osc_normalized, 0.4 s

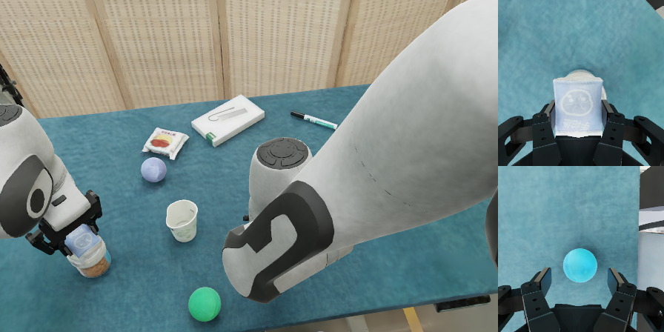R 308 -75 73, 0 0 -100, -100 0 0, 66. L 362 303 106, 0 0 -100, -72 69 0, 49. Camera -29 -12 771, 65 -4 -76, -6 -100 0

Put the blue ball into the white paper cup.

[0.002, 0.001, -0.115, 0.000, 0.000, 0.000, -0.56, -0.001, -0.003, 0.174, 0.000, 0.000, 0.000, -0.66]
